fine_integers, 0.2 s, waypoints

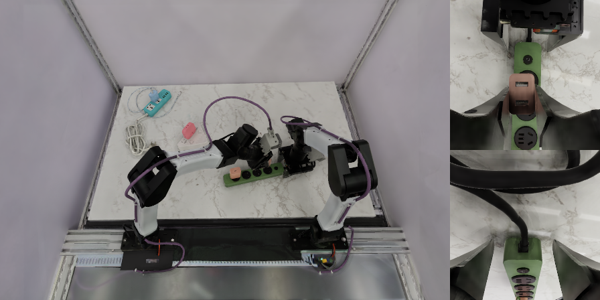R 285 -214 18, -1 0 -100, -98 -22 1, 72. L 275 -127 99, 19 -79 -59, -96 -26 4, 27. Camera -172 1 949, 50 3 -86, 0 -100 -3
28470,-21409,1806,24526,-19614,-134,7247,27454,-12693,9876,19037,-14286,9367,2738

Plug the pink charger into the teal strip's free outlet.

28094,-20109,2177,24913,-19764,-1002,7540,29292,-8898,12703,19401,-13957,9660,0
